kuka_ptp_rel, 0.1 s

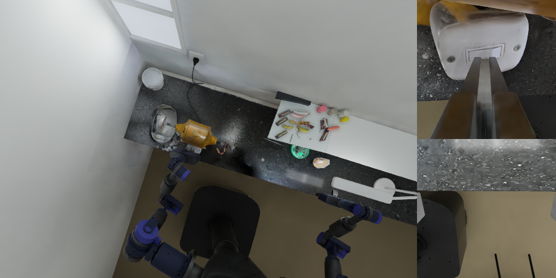R joints 119 -69 -66 -106 13 139 -5, 420 -474 92, 3 1 -100, 0 -100 -1, 90. L joints 64 93 -88 -116 -6 122 -26, 453 360 84, 28 -18 -94, 2 -98 20, 0. Camera 441 262 1512, 8 2 -100, 28 -96 0

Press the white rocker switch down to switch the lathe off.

L: PTP_REL {A1 0.11, A2 0.54, A3 -0.53, A4 0.43, A5 0.84, A6 -0.41, A7 1.03}
